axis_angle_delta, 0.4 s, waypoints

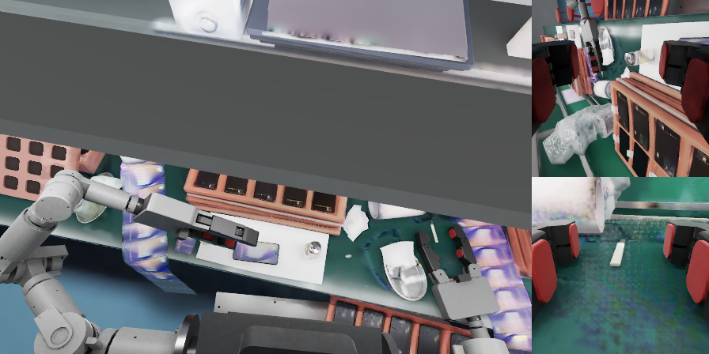R 434 -560 20, 97 24 -5, 24 -97 -1, 106. L 284 126 266, -9 -85 -53, 11 52 -85, 106. Camera 79 54 1171, 41 2 -91, 9 -100 2

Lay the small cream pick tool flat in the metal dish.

right position: 0.0 0.0 0.3; rotation: -0.04 0.58 0.81 0.5
left position: 0.0 0.0 0.0; rotation: -0.37 -0.61 -0.70 0.4; gripper: 10.6
